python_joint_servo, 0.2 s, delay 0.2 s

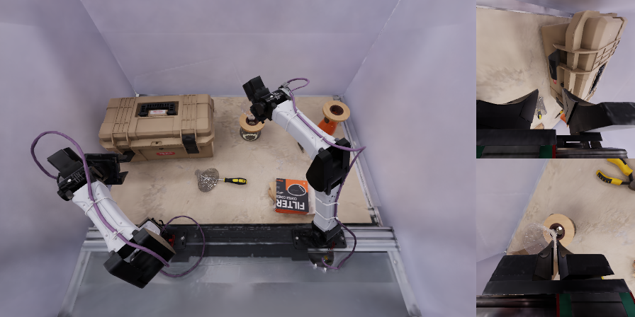R joints 33 117 114 -54 35 77, 465 -83 199, 68 -22 -70, -65 -63 -43, 5. L joints 47 54 53 -50 21 -53, 224 418 199, 65 19 -74, 76 -2 65, 52. Camera -110 11 854, 48 -1 -88, 0 -100 1
right.servo_j([0.573, 2.038, 1.991, -0.935, 0.606, 1.349])
right.gripper.move(0.005)
left.servo_j([0.828, 0.947, 0.926, -0.874, 0.366, -0.933])
left.gripper.move(0.052)

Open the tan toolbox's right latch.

right.servo_j([0.574, 2.021, 1.983, -0.933, 0.610, 1.346])
right.gripper.move(0.000)
left.servo_j([0.464, 1.005, 1.060, -0.968, 0.125, -0.545])
